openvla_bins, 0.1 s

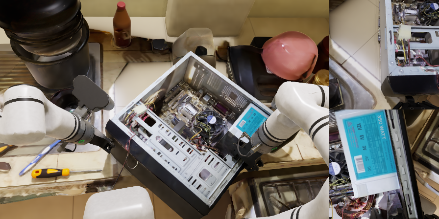R 210 147 739, -13 50 85, 62 71 -32, 30. L -153 91 731, 20 27 94, 74 58 -33, 0. Camera 849, 11 -48 -87

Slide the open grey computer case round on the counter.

124 130 126 127 131 135 114 127 123 131 133 129 136 0
